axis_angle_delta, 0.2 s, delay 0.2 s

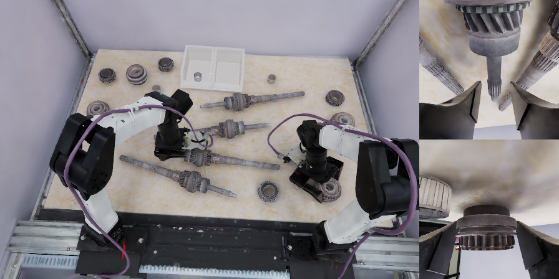R 182 -352 23, -24 -29 -93, 75 -67 1, 90. L 280 177 46, -9 -6 -99, -100 4 9, 48. Camera -81 16 840, 46 2 -89, 4 -100 0

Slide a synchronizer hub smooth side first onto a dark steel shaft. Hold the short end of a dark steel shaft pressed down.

right position: 0.0 0.0 0.0; rotation: 0.60 0.78 -0.20 0.1; gripper: 6.5
left position: 0.0 0.0 0.0; rotation: -0.88 0.43 0.20 0.1; gripper: 0.6
